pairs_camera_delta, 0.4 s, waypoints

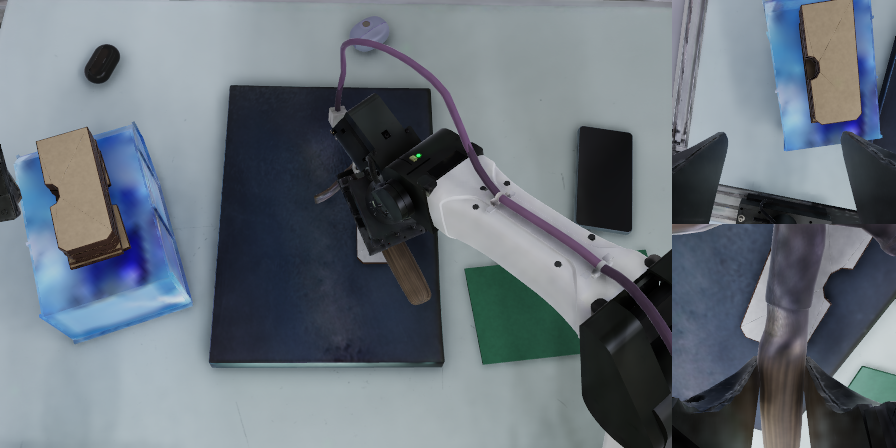R 63 13 864, -13 9 99, 91 -38 16, 31. L -351 -26 648, -13 -29 95, 98 -18 8, 84. Camera 880, 0 -39 -92

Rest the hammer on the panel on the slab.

R: position x=+0 y=+8 z=+17 rotation rx=-0.4 ry=-0.1 rz=+0.0 grip=-13 | L: position x=+0 y=+0 z=-1 rotation rx=+0.4 ry=-0.3 rz=-0.3 grip=+1
